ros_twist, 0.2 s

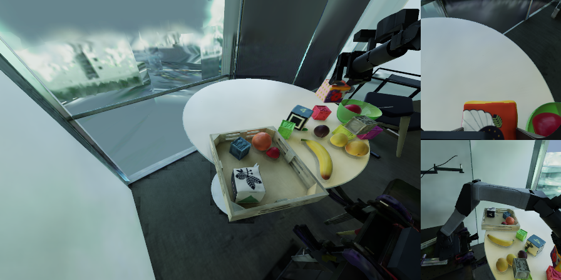R 472 -356 175, 56 -50 -66, -66 -75 0, 64. Camera 307 422 423, 58 -39 -72, -56 -83 0

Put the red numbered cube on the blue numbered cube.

twist: {linear: {x: 0.010, y: 0.102, z: 0.071}, angular: {x: -0.05, y: 0.00, z: 0.68}}
gripper: {position: 0.053}
